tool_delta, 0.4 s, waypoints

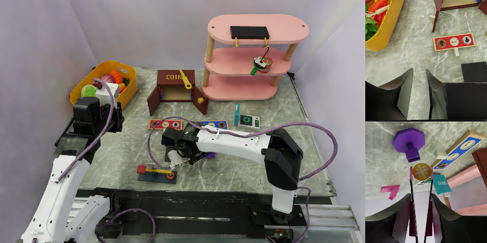R 102 732 376, 24 88 41, -50 -25 83, 30. L -223 613 421, 15 50 85, 99 -1 -17, 18. Camera 846, 1 83 55, 100 -1 0

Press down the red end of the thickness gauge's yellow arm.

R499493501502495493497 L500500500500500500499
